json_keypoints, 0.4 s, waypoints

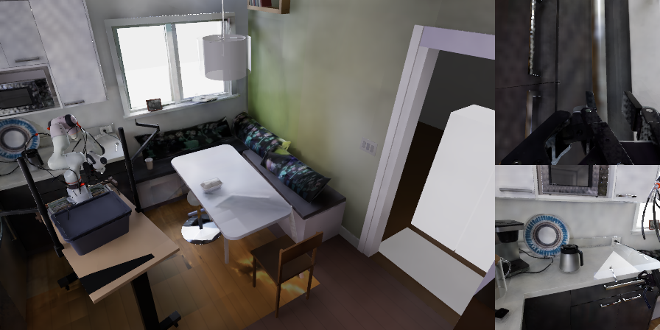R 388 -191 -40, 76 31 -57, 63 -13 77, 34. Camera -2509 386 1583, 63 -58 -52, -68 -73 0
{"arm": {"points": [296.4, -228.7, 28.5, 370.6, -187.5, -60.4, 404.4, -194.7, -19.4]}}

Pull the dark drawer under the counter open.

{"arm": {"points": [330.3, -214.3, 2.9, 404.6, -173.2, -86.1, 438.5, -180.5, -44.8]}}
